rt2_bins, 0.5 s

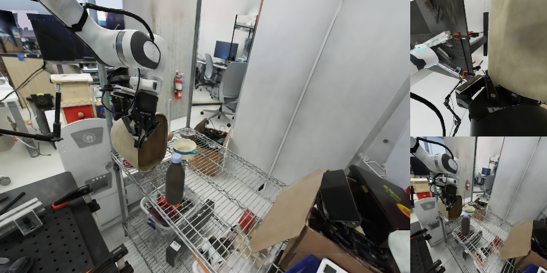R 508 87 229, -37 -31 -88, 92 -1 -38, 10. Camera 310 -390 559, 64 60 -49, 73 -67 13

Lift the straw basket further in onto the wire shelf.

0 188 120 165 128 124 128 255
